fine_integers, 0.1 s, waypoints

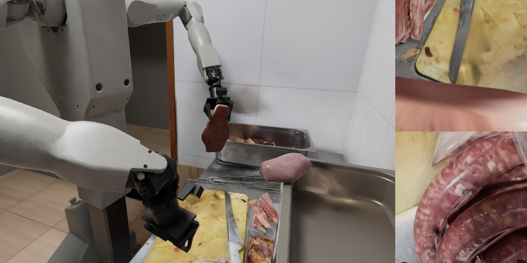R 559 -221 207, 3 26 -97, 100 -9 0, 60. L 380 343 326, 42 -50 -76, -76 -65 1, 79. Base. Head 7 63. Camera 835 -572 640, -50 80 -34, 85 53 0
55931,-22064,20735,-21828,-19899,-2891,6025,38008,34279,32586,24493,-11257,9021,7942,0,0,0,1231,11035

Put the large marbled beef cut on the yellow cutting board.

55948,-22068,20747,-21891,-19898,-2844,6139,38509,30495,31399,24054,-12011,9224,3999,-4,3,7,1231,11040
